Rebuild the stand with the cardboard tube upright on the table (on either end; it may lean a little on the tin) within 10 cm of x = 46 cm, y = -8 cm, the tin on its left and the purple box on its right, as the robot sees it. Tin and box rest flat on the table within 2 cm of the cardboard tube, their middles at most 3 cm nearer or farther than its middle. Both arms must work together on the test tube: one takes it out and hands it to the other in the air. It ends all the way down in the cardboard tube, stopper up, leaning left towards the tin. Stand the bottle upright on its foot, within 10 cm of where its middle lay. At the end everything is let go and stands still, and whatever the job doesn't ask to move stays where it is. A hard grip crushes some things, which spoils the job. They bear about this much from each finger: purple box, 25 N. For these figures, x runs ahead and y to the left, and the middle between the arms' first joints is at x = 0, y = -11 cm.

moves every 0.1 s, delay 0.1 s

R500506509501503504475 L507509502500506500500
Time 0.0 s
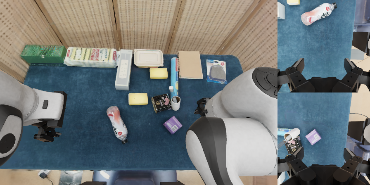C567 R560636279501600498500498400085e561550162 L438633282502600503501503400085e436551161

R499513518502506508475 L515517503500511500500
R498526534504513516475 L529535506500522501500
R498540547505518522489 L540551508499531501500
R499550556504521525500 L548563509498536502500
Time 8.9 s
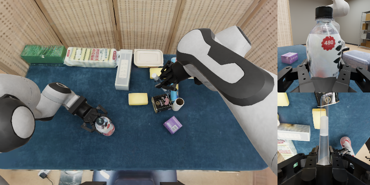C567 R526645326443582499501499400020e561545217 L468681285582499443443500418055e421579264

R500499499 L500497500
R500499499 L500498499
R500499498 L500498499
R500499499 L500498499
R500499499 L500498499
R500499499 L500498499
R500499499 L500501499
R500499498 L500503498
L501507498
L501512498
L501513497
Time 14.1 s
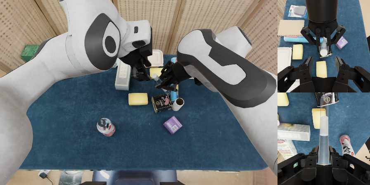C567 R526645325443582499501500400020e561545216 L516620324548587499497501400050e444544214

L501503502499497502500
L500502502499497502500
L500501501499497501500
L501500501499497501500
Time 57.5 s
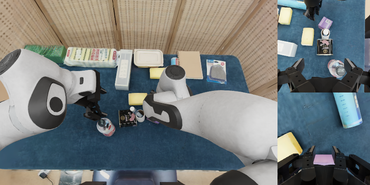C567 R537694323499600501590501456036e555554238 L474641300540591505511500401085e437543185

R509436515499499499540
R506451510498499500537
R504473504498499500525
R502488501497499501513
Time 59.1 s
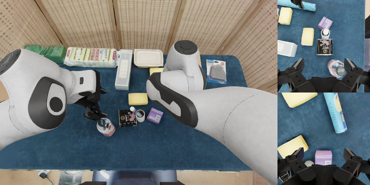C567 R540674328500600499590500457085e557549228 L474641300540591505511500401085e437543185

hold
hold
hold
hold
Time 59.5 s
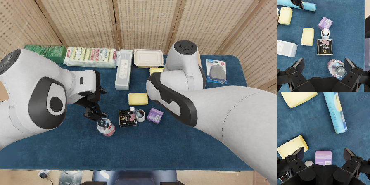C567 R540674328500600499590500457085e557549229 L474641300540591505511500401085e437543185

hold
hold
hold
hold
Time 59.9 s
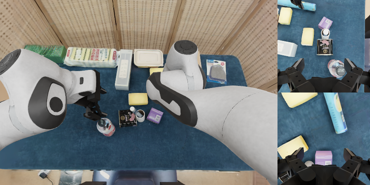C567 R540674328500600499590500457085e557549229 L474641300540591505511500401085e437543185

hold
hold
hold
hold
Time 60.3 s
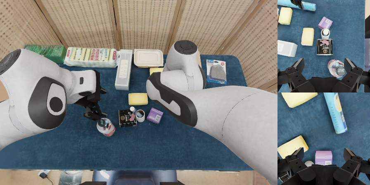C567 R540674328500600499590500457085e557549229 L474641300540591505511500401085e437543185

hold
hold
hold
hold
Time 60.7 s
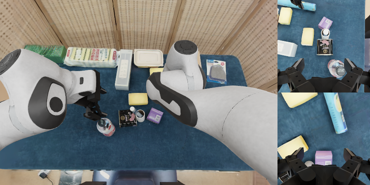C567 R540674328500600499590500457085e557549229 L474641300540591505511500401085e437543185

done
